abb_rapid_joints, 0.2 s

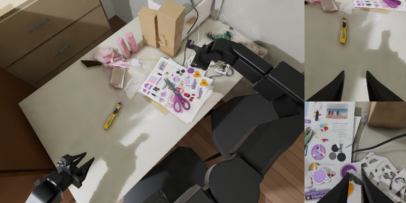R joints -84 85 82 -87 -89 22 62, 532 -496 57, 46 19 -87, 41 -91 2, 21. L joints 76 -64 -72 124 89 -9 -46, 469 129 96, 30 -73 -61, -93 -37 0, 38. Torso joints 220. Base. Camera 260 -96 722, 34 -17 -92, -62 -78 -9
T_ROB_R: MoveAbsJ [-84.1,85.2,81.9,-87.3,-89.1,22.1,62.3], vmax, fine, tool0;
T_ROB_R: g_MoveTo 20.9;
T_ROB_L: MoveAbsJ [75.8,-64.4,-71.8,124.3,89.2,-9.2,-45.9], vmax, fine, tool0;
T_ROB_L: g_MoveTo 37.8;
Set_torso [220.0];
Set_base [0.0,0.0,0.0];

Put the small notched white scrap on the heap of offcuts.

T_ROB_R: MoveAbsJ [-84.1,85.2,81.9,-82.3,-89.4,24.0,61.9], vmax, fine, tool0;
T_ROB_R: g_MoveTo 14.8;
T_ROB_L: g_MoveTo 38.5;
